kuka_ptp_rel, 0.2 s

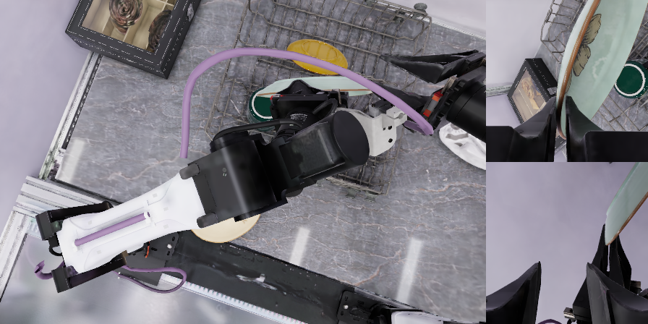R joints 18 101 123 -56 -37 99, 373 -43 422, 43 79 -45, -65 -8 -76, 39. L joints -51 97 116 -58 -33 31, 341 56 360, 83 -16 -54, -54 -47 -69, 6. Camera 149 86 878, 11 4 -99, 32 -95 0

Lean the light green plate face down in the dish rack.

R: GRIP(39.9)
L: PTP_REL {A1 0.05, A2 -0.05, A3 0.45, A4 0.28, A5 -1.08, A6 0.39}
L: GRIP(0.0)
